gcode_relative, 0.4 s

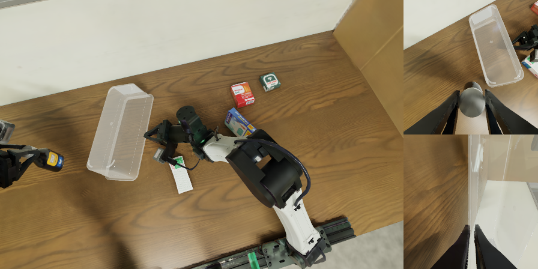R 457 102 72, 33 89 -30, 11 28 95, 7. L 406 353 271, 51 -38 -77, -57 -82 3, 30. Camera 153 1 766, 35 -10 -93, -27 -96 0

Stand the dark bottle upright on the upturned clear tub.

T1 G91 G1 X-1.3 Y0.4 Z-16.0 A-1.3 B1.0 C0.0 S3.6
T2 G91 G1 X-1.0 Y0.0 Z1.6 A0.3 B-0.2 C0.1 S20.0
